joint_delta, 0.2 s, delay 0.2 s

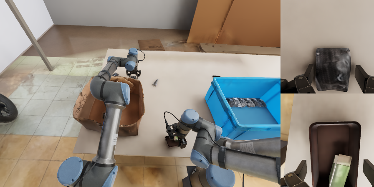R joints -29 -64 -152 -54 90 -44, 228 -215 47, 0 0 -100, 97 24 0, 88. L joints -97 -154 -38 -75 91 -6, 853 107 12, 5 0 -100, -4 -100 0, 67. Camera -122 42 917, 65 0 -76, 3 -100 3

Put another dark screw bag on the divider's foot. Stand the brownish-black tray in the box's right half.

R500454474571500500460 L501500498501500502465
